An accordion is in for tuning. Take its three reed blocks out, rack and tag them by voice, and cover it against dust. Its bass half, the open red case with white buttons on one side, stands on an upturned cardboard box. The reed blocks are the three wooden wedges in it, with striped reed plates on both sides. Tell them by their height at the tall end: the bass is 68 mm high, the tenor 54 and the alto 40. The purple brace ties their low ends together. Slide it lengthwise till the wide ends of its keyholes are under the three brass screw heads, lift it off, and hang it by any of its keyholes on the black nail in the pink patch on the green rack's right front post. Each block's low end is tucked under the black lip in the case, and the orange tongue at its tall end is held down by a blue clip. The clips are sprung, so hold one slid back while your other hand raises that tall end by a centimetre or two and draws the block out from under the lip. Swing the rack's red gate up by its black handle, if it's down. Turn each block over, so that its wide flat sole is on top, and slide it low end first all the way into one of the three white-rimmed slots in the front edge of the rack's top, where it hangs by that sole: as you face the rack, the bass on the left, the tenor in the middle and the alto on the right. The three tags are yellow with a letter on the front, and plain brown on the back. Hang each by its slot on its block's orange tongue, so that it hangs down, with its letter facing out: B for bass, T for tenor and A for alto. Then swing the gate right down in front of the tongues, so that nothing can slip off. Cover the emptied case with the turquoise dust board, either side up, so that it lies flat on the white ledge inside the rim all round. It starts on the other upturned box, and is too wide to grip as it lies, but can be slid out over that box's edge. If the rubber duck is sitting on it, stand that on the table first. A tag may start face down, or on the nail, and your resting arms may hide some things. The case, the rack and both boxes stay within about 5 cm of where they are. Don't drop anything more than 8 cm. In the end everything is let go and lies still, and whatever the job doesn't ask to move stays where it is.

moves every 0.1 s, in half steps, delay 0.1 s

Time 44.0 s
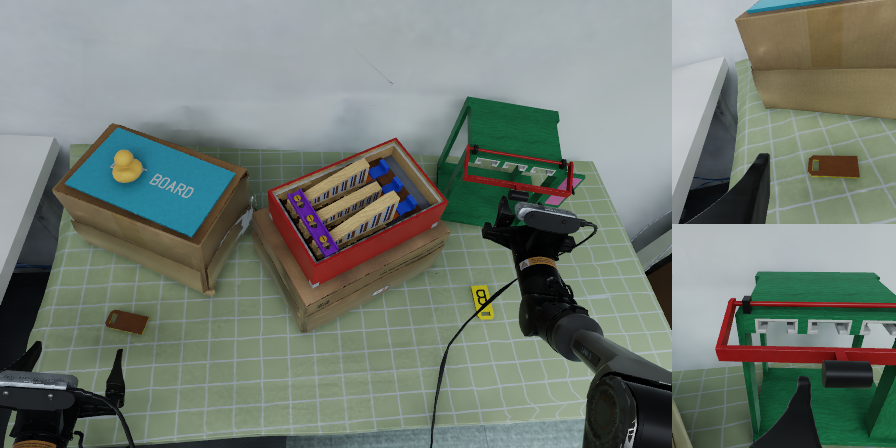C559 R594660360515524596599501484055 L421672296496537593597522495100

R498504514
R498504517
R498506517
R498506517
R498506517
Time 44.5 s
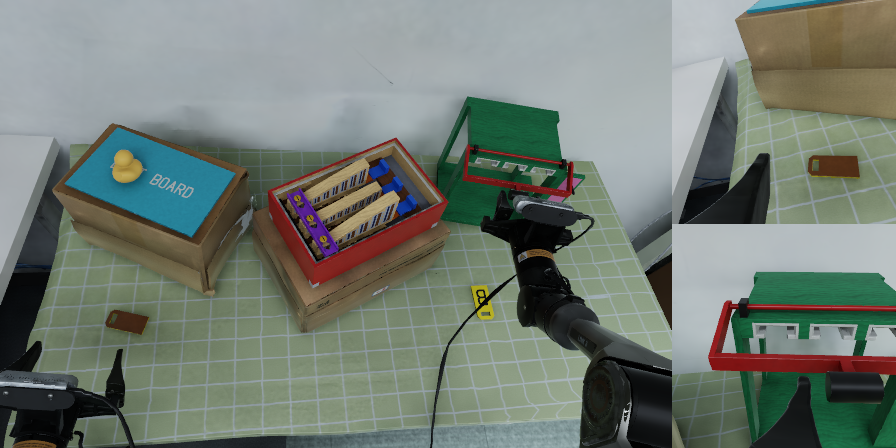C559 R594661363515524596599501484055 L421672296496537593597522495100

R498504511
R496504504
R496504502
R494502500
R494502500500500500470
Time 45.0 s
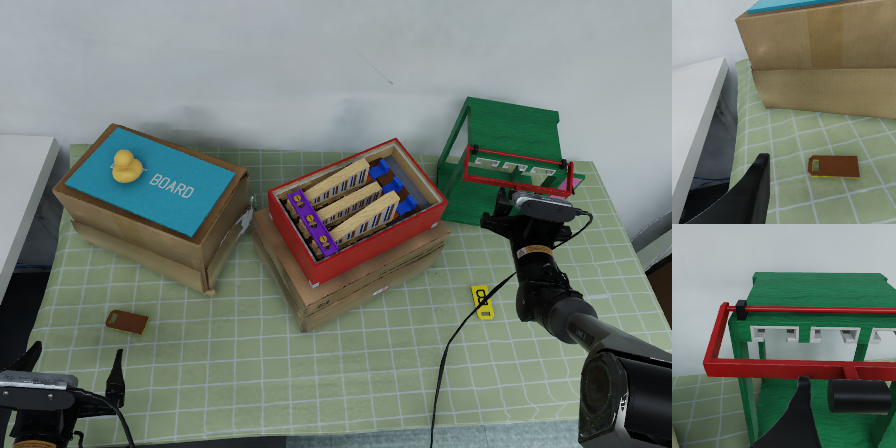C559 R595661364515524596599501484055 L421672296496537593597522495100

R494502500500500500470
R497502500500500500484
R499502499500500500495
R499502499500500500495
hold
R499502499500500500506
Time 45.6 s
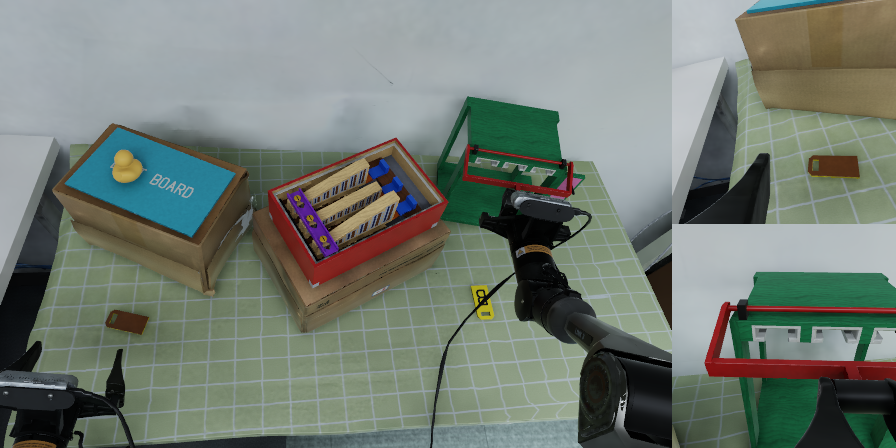C559 R594661364515524596599501484030 L421672296496537593597522495100

R499500499
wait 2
R499472499
R499440499
R500418508
R502404521
R507402542
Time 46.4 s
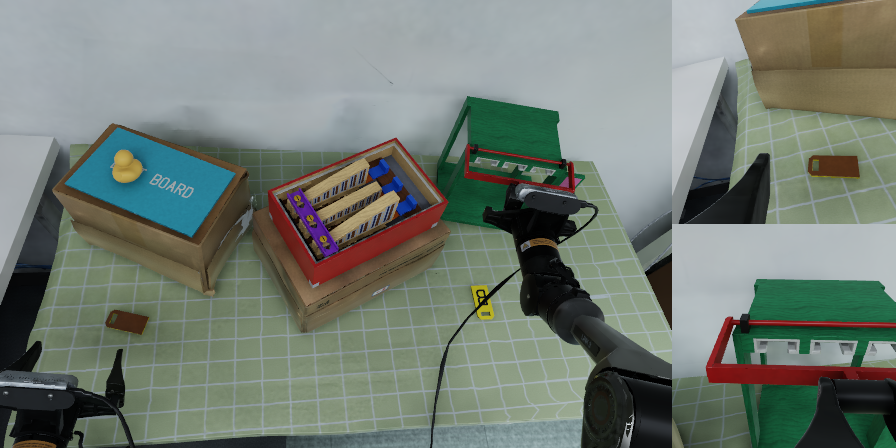C559 R594655364515527595599501484030 L421672296496537593597522495100

R509404555
R511422562
R511444565
R509474560
R509490552
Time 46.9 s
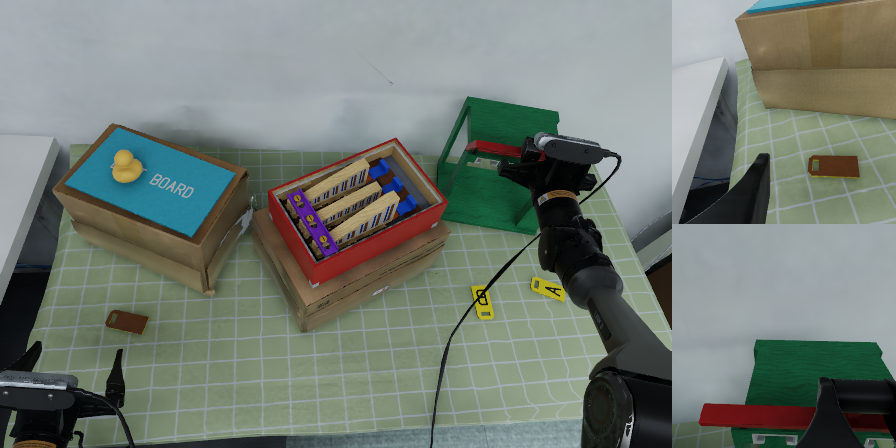C559 R596638378515522596599501484030 L421672296496537593597522495100

R505498532
R502502515
R502504504496500502516
R501504501496500502516
R501504501497500500510
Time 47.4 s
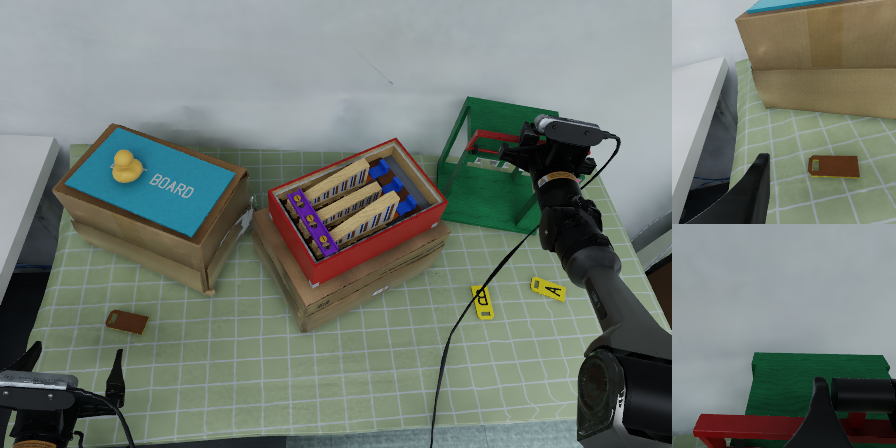C559 R597638382515523596599502484040 L421672296496537593597522495100

hold
hold
R503496500
hold
hold
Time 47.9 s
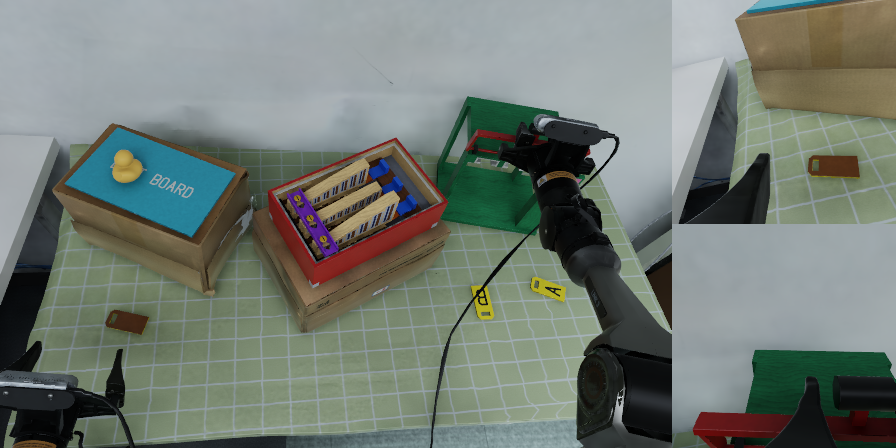C559 R596638382515524596599501484046 L421672296496537593597522495100

hold
R490494472
R481488444497498500500
R481488441
R456494456492494503500
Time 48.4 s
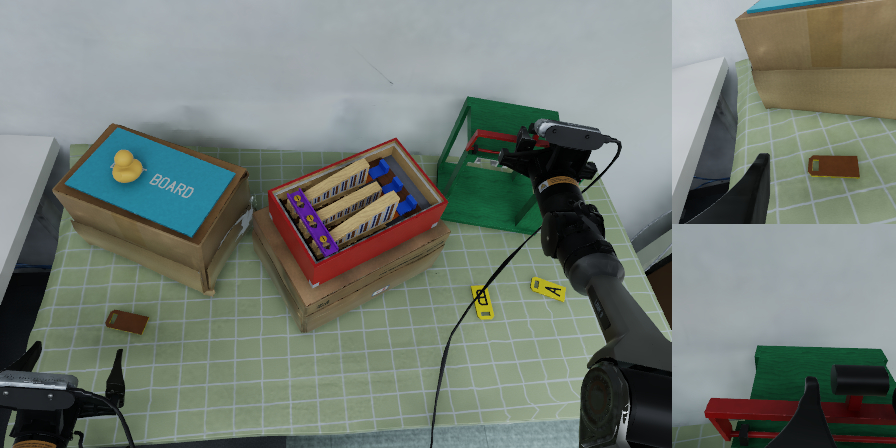C559 R595636376515525596599501485046 L421672296496537593597522495100

R431504471487488502500
R421510479485486502500
R419512482482486502494
R417510481480484501494
R416506482482484502500
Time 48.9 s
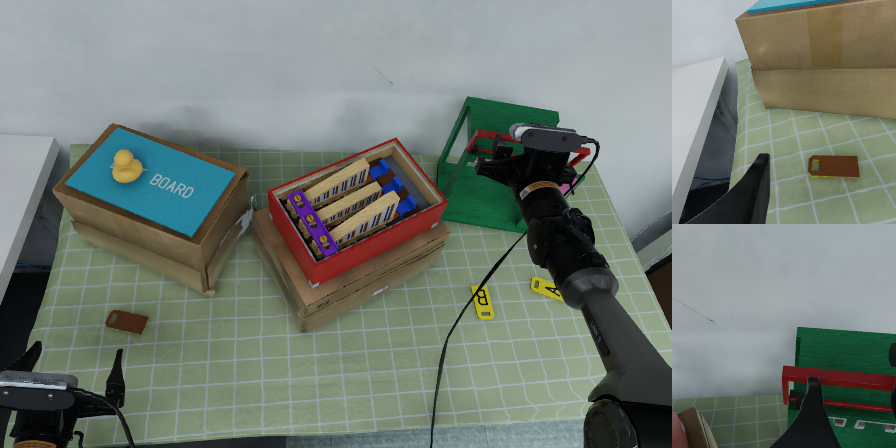C559 R580637372505535593600500495041 L421672296496537593597522495100

R414496483485484502500
R413494485485484502500
R414494483485484502500
R414494481484484499500
R416494479486484498500
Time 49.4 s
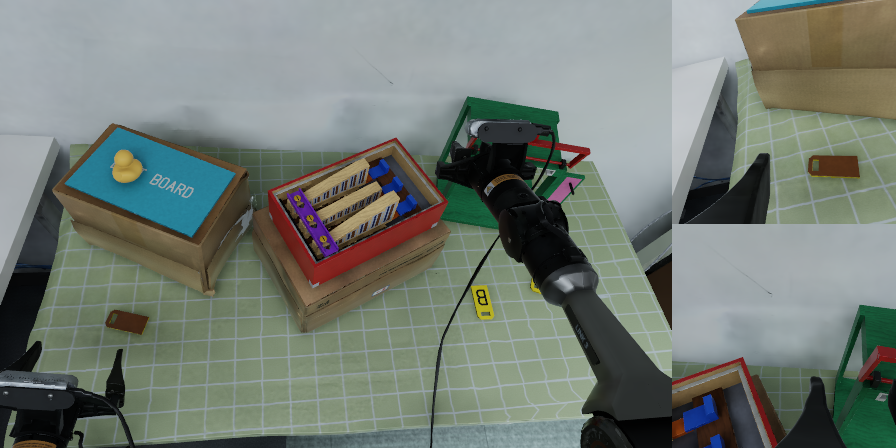C559 R561637370493546588600501507041 L421672296496537593597522495100

R416494479486484498500
R417494481486482498500
R416498479483482498500
R416504479483482498500
R413512479483482498500
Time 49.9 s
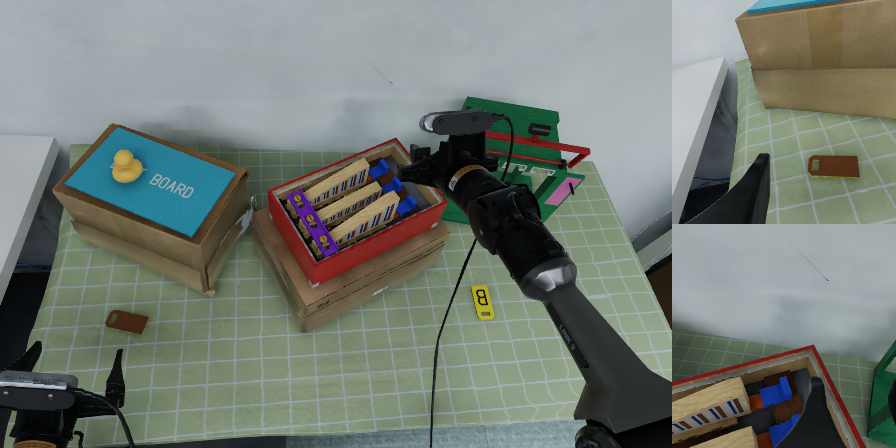C559 R544635366484555582598500519041 L421672296496537593597522495100

R414514478483482498500
R414514478483482495500
R414516475483482495500
R413518474483482495500
R415520474484482496500
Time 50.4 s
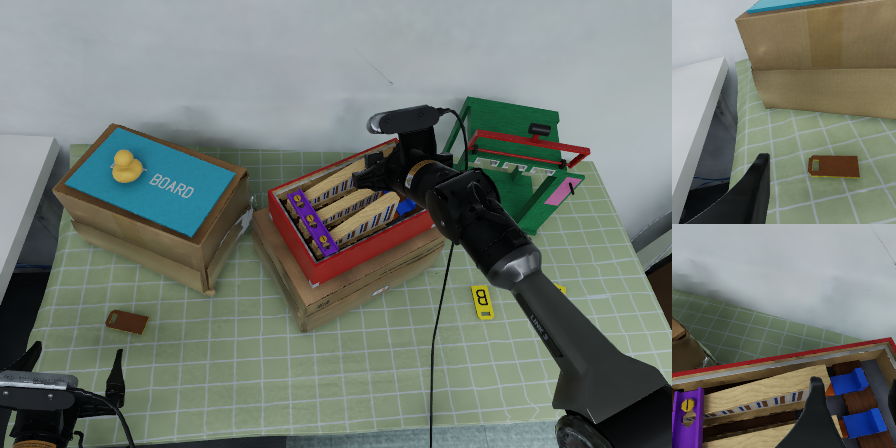C559 R527637362476563574595500531041 L421672296496537593597522495100

R417524472484482496500
R418526471483482495500
R424524470486484495500
R447520478490488496500
R455518480491490497500
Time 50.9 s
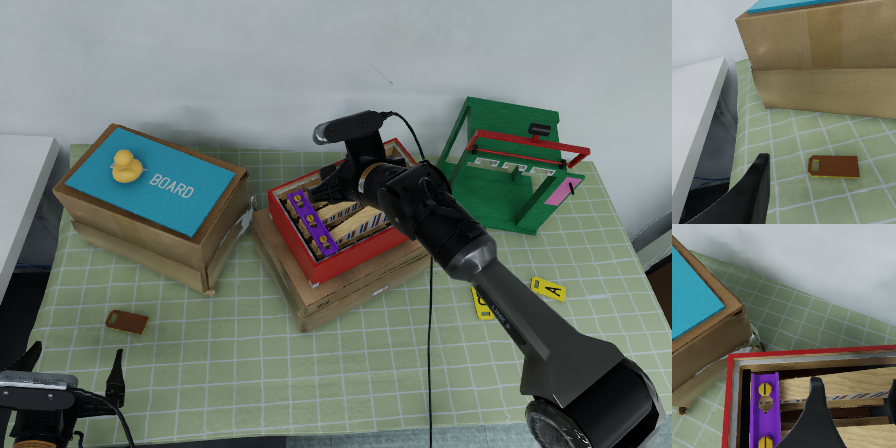C559 R511641357471571564591500542041 L421672296496537593597522495100

R461516483491492497500
R463516484491492497500
R465514484491492497500
R471514484493494499500
R477512487494494497500
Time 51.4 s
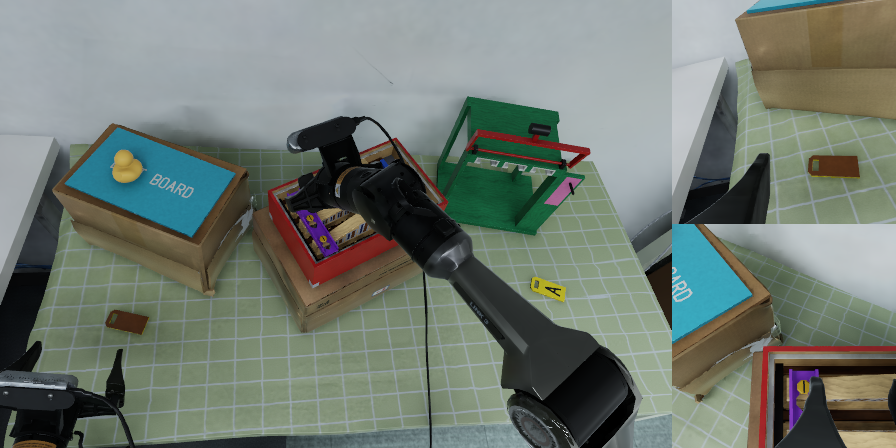C559 R504644354469575559588500547041 L421672296496537593597522495100

R478510488496496499500
R480510489496496499500
R480510489494496500500
R481508491496496499500
R487506493
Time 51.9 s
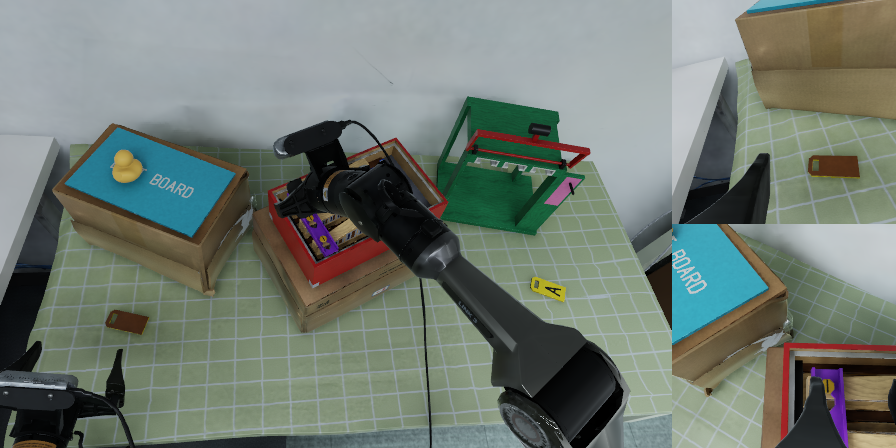C559 R500645353469576557587499549041 L421672296496537593597522495100

R491506495
R494504495
R496504496
R496504496
R496504496
R496504496
R497502497
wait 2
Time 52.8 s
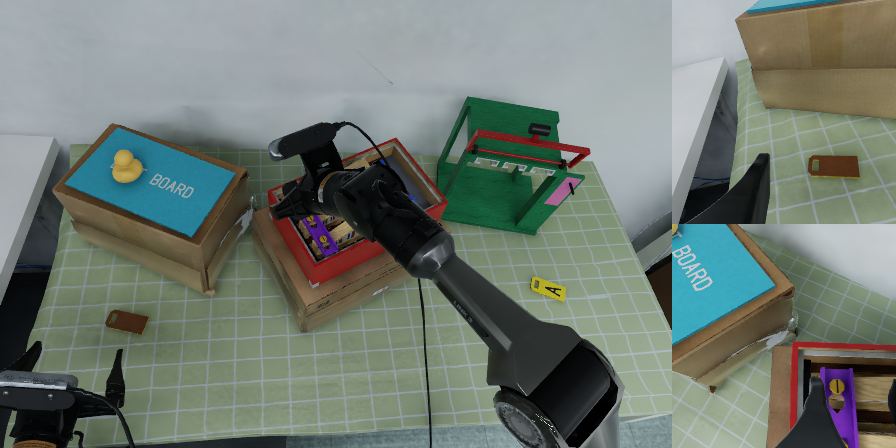C559 R499646352468577556587500550041 L421672296496537593597522495100

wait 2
R504512490496500499500
R506522484494502497500
R508528480493502496500
R508526480493502496500
R508518486497502497495
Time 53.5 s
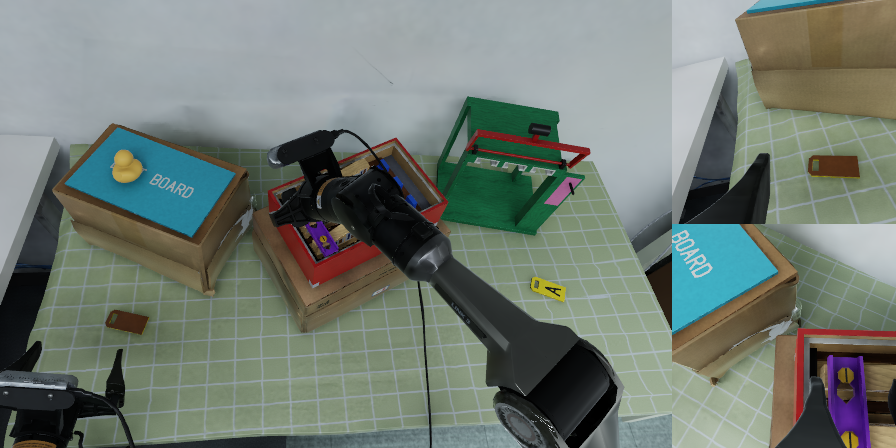C559 R499650350470579553587501549041 L421672296496537593597522495100

R510514490499502499495
R510514493
R507512498
R504512501
R504506501
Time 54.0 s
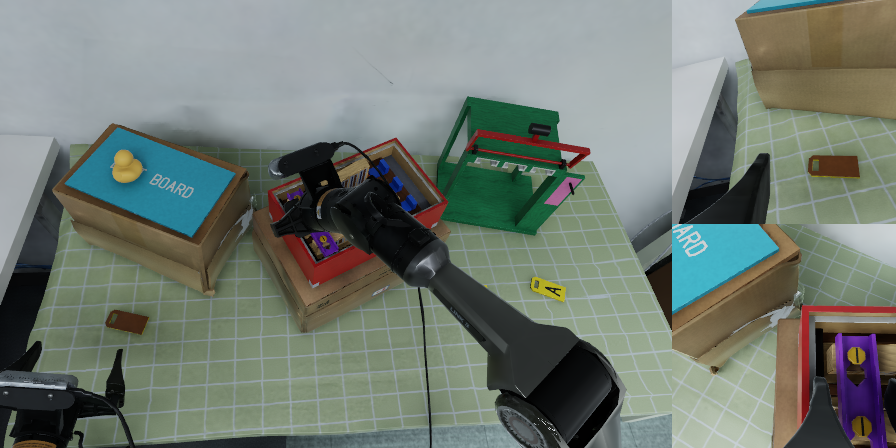C559 R500654348470581551587501549036 L421672296496537593597522495100

R504500501
R504496501
R504496501
R504496501
R504494501
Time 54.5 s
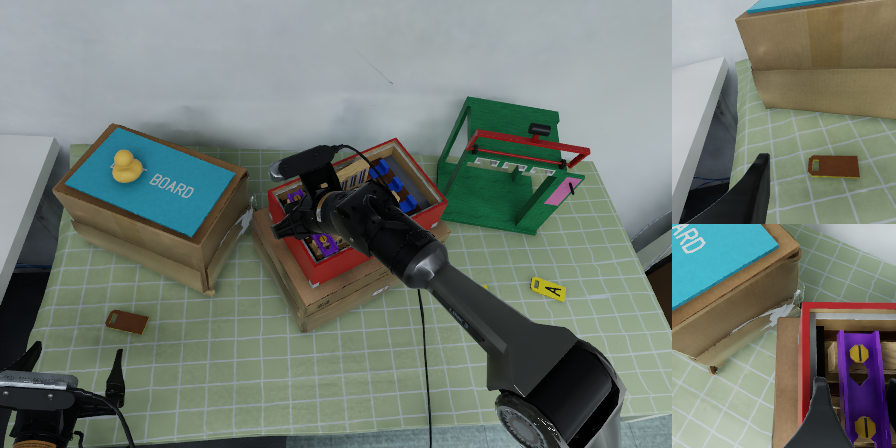C559 R500654348470581551587501549036 L421672296496537593597522495100

R503496503
hold
hold
hold
hold
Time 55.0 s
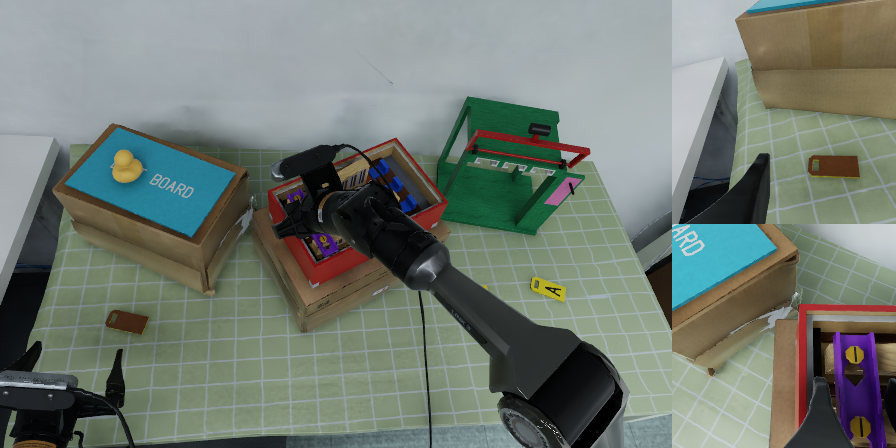C559 R500654348470580552587500549036 L421672296496537593597522495100

hold
R500500500499500499480
R500500500499500499480
R500500500499500499491
R500500500500500500493
R500500500500500500493
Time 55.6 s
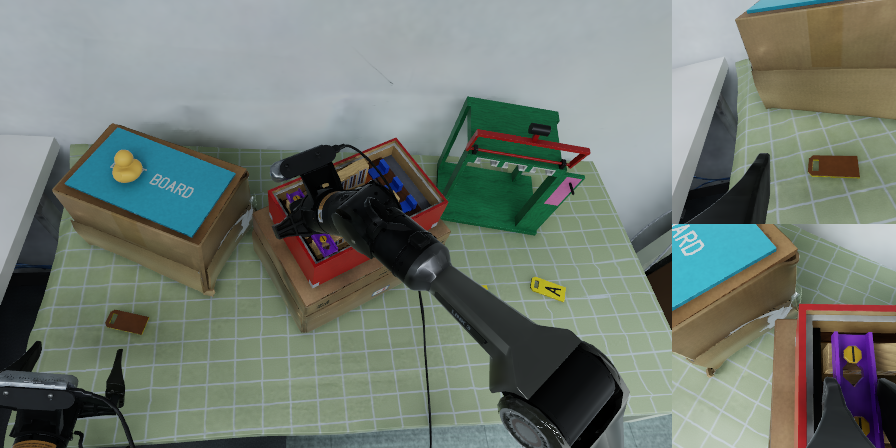C559 R500654348471580552587500549023 L421672296496537593597522495100

R500500500499500499493
R500498506
R499498513500502500490
R499500513
R495498514
R495498517501502501504
R495498514
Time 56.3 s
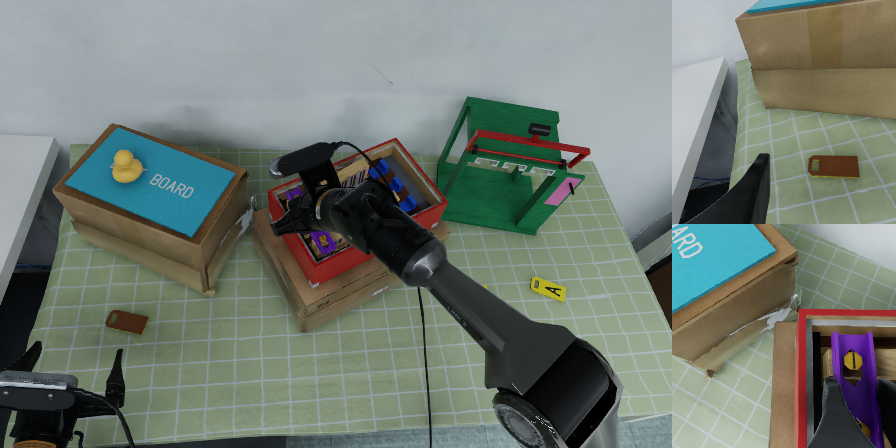C559 R499654349471580552588500548023 L421672296496537593597522495100

R499498510501502501490
R502500507
R502500507500502500504
R502500507
R502500507500502500490
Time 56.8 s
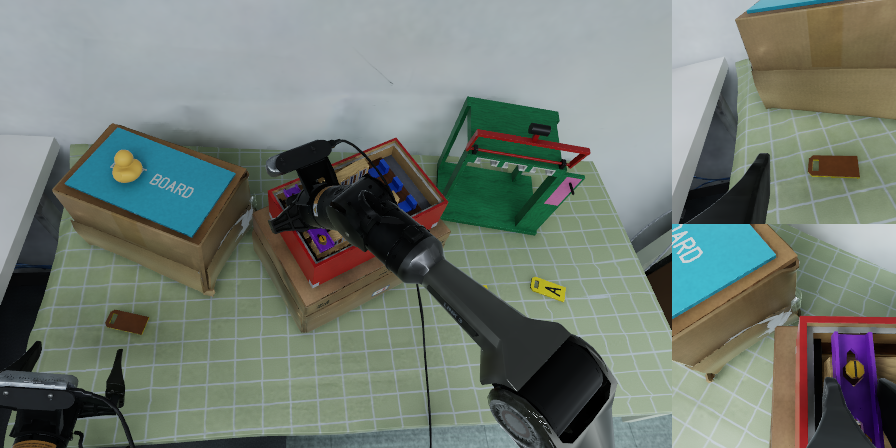C559 R499654350471580552588500548023 L421672296496537593597522495100

R503500506
R503500503500500500504
hold
R501500501500500500490
hold
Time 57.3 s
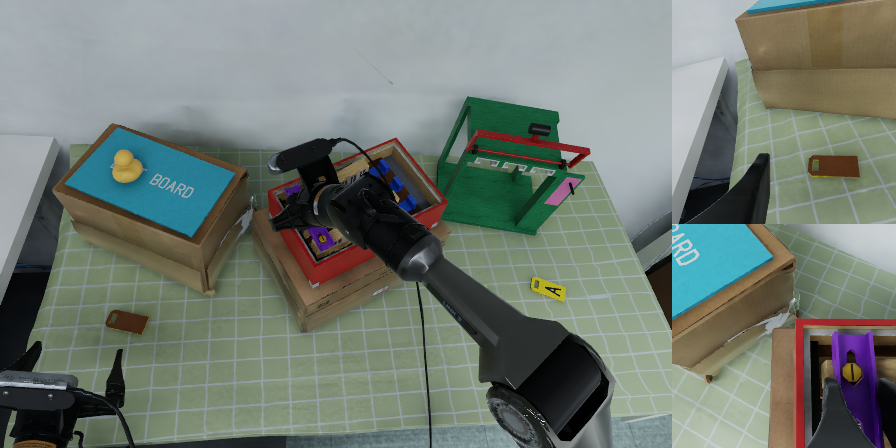C559 R499654351471580552588500548023 L421672296496537593597522495100

R500500500500500500504
hold
R499496501500500500490
R499494501
R499492501500500500504
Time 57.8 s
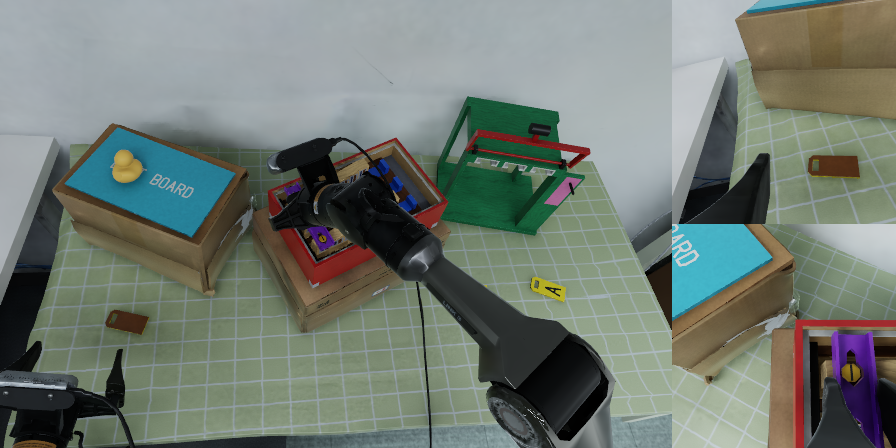C559 R499654351472580552588500547023 L421672296496537593597522495100

R499492501
R497488500501500501490
R496482499
R494478497501500501504
R494478497
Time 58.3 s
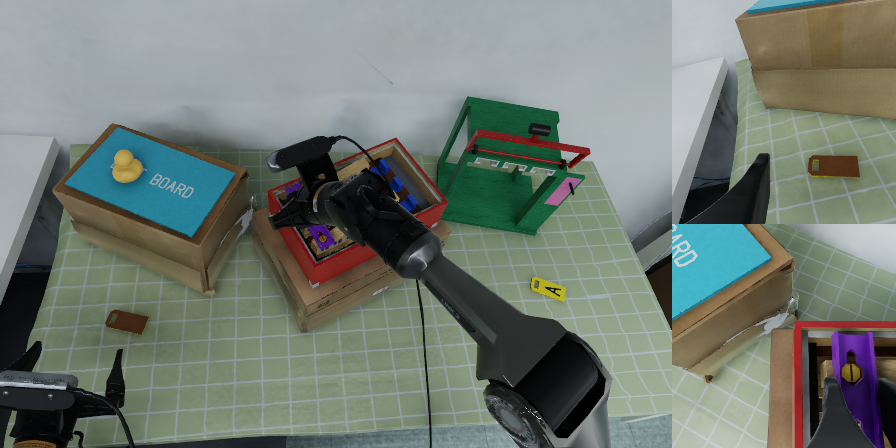C559 R499653351472581552588500547023 L421672296496537593597522495100

R494478497503498503490
R493478499
R493478499504498504504
R493478499504498504500
R493478499504498504490
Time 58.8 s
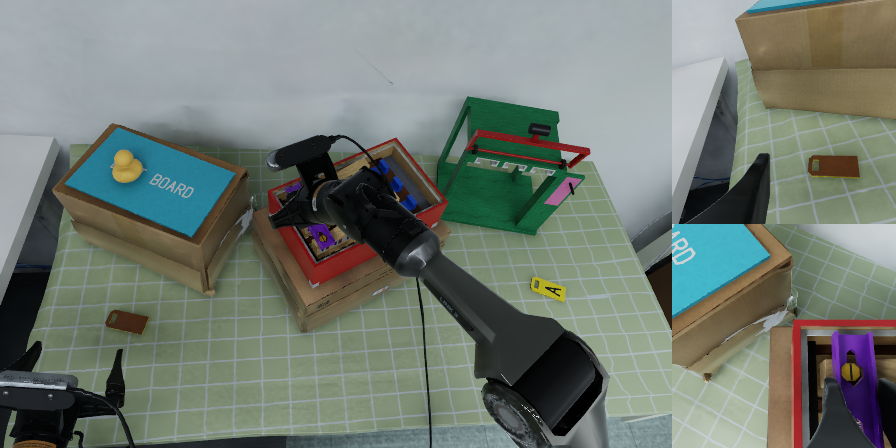C559 R499653351473582551588500547023 L421672296496537593597522495100

R493480499
R494480500504498504504
R500500500500500500500
R500500500500500500490
hold
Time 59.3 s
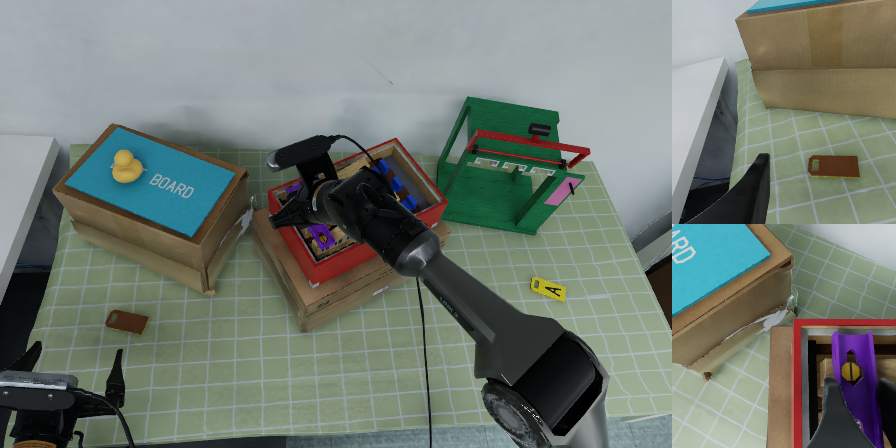C559 R499653351473582551588499547023 L421672296496537593597522495100

R500498500500500500504
R500504500503500503500
R500508503504500504490
R500508503504500504514
R500508503503500503509
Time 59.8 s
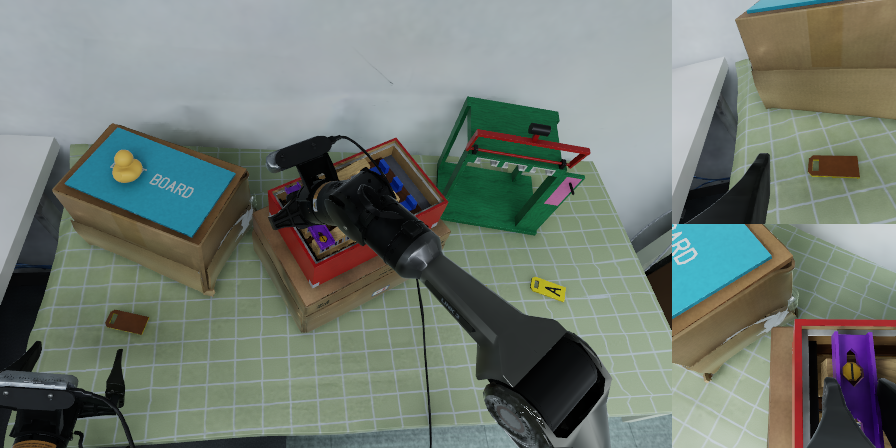C559 R499651351471579553588500548027 L421672296496537593597522495100

R503520497
R505534494493502496500
R507538493491502495500
R507540493491502495500
R507534495491500495500
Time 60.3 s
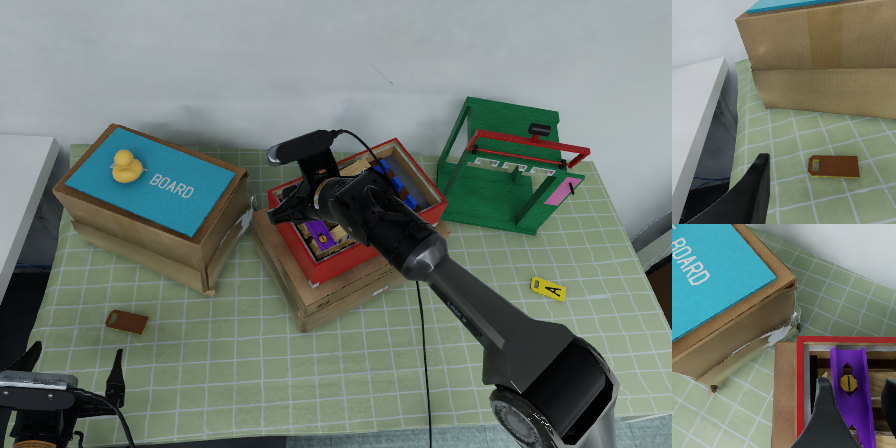C559 R498650351469578555588501548032 L421672296496537593597522495100

R506526497494500495500
R503518500
R503512500
R503508500
R503504500
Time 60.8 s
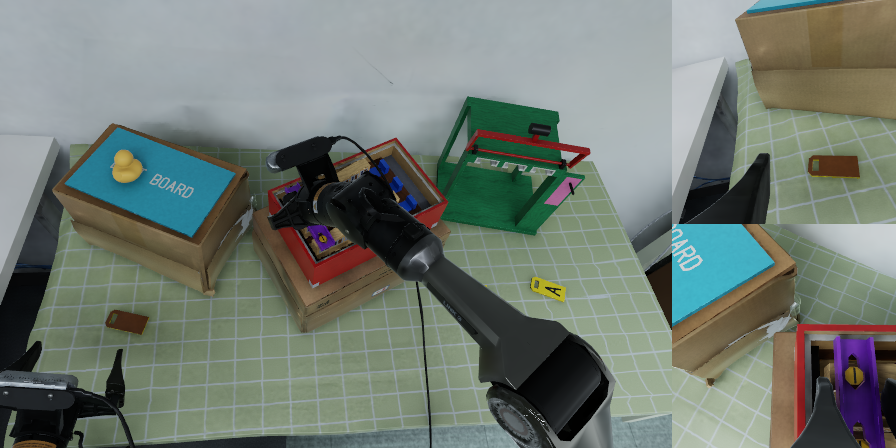C559 R499653351471580553588501548032 L421672296496537593597522495100

hold
hold
hold
hold
hold
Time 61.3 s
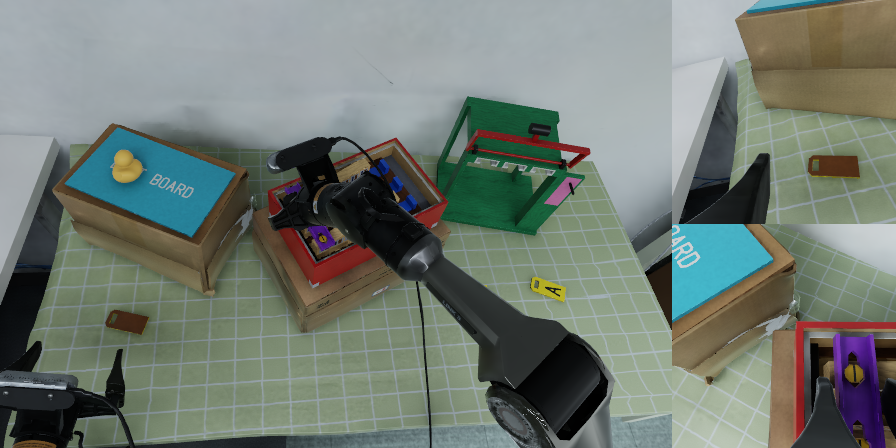C559 R499654351471580552588500548032 L421672296496537593597522495100

hold
R500498500501500501484
R500498500501500501484
R500498500500500500492
R500498500500500500493
R500498500501500501493
R503498494
R507498490
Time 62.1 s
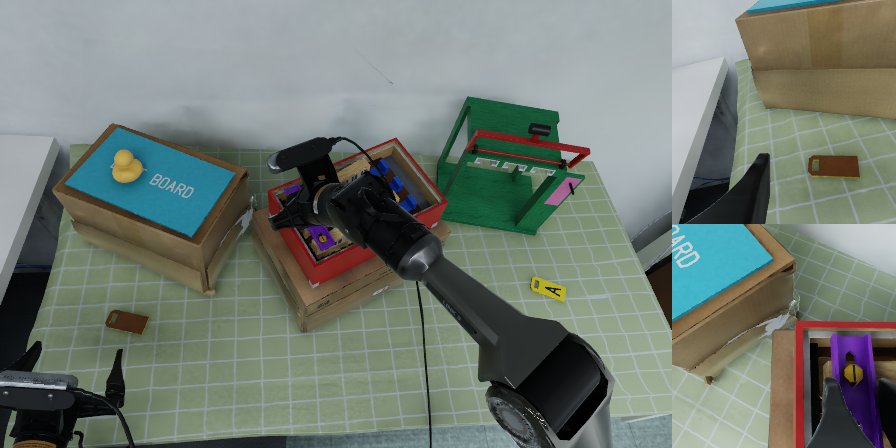C559 R499653351471580553588500548024 L421672296496537593597522495100

R503498497
R497498506
R496498507
R496498507
R497496506
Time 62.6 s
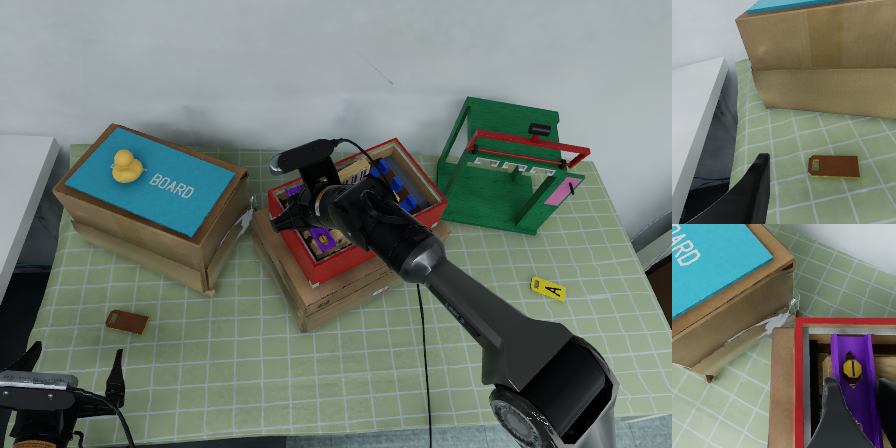C559 R499654350471580553588501548024 L421672296496537593597522495100

R497498506
R497498503
R497496503
R497498503
hold
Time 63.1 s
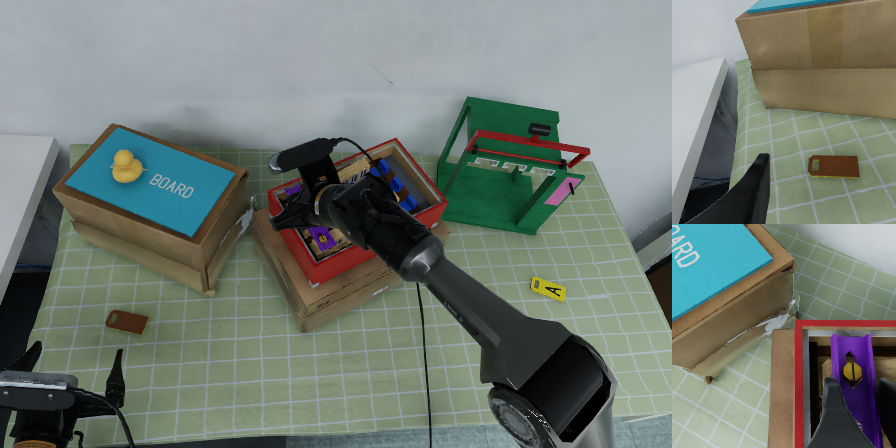C559 R499654351471580553588500548024 L421672296496537593597522495100

hold
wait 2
R500496500
R499494501
R499492501
R499490501
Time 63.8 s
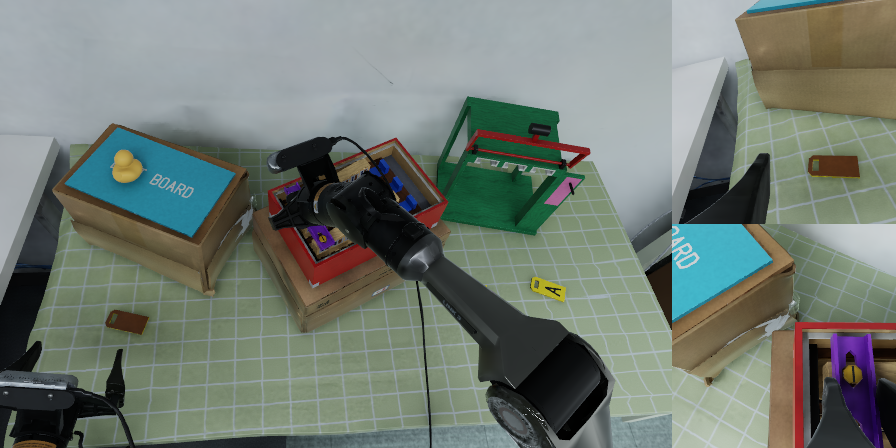C559 R499653351471580553588500548024 L421672296496537593597522495100

R497486500
R496480499
R494476497
R494478497
R494484497
